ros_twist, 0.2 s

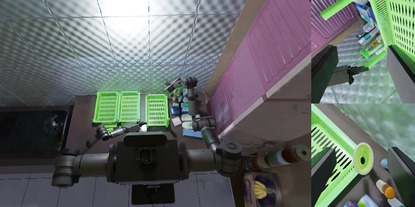R 642 -156 195, 38 31 -87, 67 -74 3, 42. L 344 42 190, 44 -83 -35, 39 52 -76, 39. Camera -132 -33 1419, 46 -2 -89, -4 -100 0

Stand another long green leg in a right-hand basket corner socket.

right_twist: {linear: {x: 0.001, y: -0.001, z: 0.117}, angular: {x: 0.00, y: 0.00, z: 0.00}}
right_gripper: {position: 0.042}
left_twist: {linear: {x: 0.000, y: 0.000, z: 0.000}, angular: {x: 0.00, y: 0.00, z: 0.00}}
left_gripper: {position: 0.038}
